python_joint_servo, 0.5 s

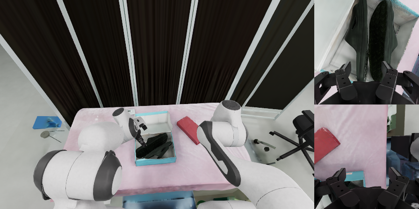R joints -1 -42 -1 -154 0 112 45, 326 -259 321, 0 2 -100, -100 3 0, 85. L joints -7 0 -4 -144 -31 141 28, 441 118 154, -5 -33 -94, -85 -48 21, 61. Camera -57 38 1090, 66 -2 -75, -3 -100 0
right.servo_j([-0.014, -0.728, -0.018, -2.679, 0.006, 1.952, 0.780])
right.gripper.move(0.085)
left.servo_j([-0.114, 0.002, -0.072, -2.515, -0.549, 2.454, 0.490])
left.gripper.move(0.061)

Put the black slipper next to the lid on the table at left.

left.servo_j([-0.116, 0.093, -0.081, -2.506, -0.596, 2.522, 0.547])
